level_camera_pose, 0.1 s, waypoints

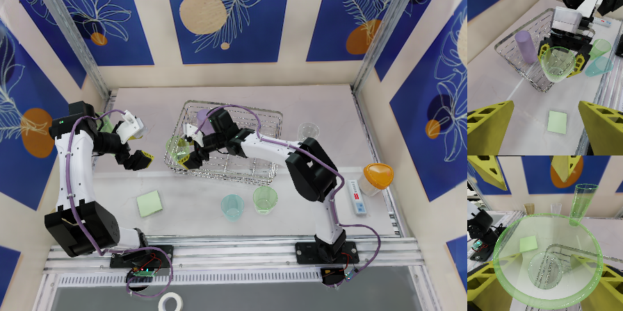R -187 772 482, -93 34 -13, -12 4 99, 67. L -282 698 458, 61 71 35, 52 -2 -86, 92. Camera 950, -1 85 52, 100 1 0
R453693370407534487488504599067 L430674365561571535552498414092

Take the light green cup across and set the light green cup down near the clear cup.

R472684372405531499499501600026 L414677359537570561584503446093
